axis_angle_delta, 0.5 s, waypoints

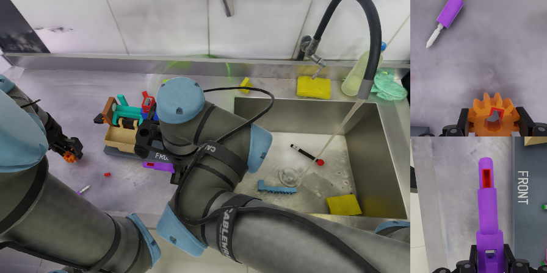R 314 117 391, 2 12 -99, 100 -8 1, 29. L 378 492 287, -7 -8 -99, 10 99 -9, 53. Camera 73 10 1020, 47 8 -88, 9 -100 -4

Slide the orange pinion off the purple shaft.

right position: 0.0 0.0 0.0; rotation: 0.68 -0.56 -0.48 0.1; gripper: 0.0
left position: 0.0 -0.4 -1.2; rotation: 0.40 -0.34 -0.85 10.7; gripper: 1.2
